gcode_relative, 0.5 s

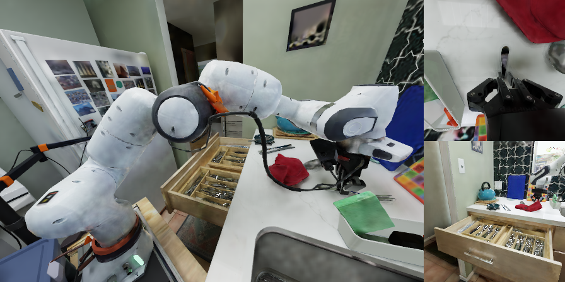R 583 -525 15, 7 -7 -99, 94 33 5, 24. Camera 42 -438 396, 64 65 -41, 68 -73 -10

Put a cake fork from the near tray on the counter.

G91 G1 X-0.4 Y-0.1 Z0.6 A0.0 B0.0 C0.0 S23.9
